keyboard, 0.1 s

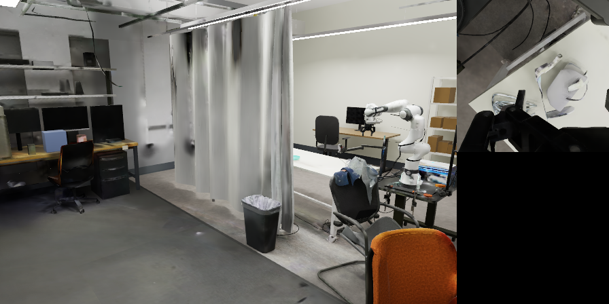R 1471 554 3293, 0 100 2, -100 0 0, 86. Camera 967, 0 22 98, 100 0 0

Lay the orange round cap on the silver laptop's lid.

> a18 r4 s26 k1 q6 x1
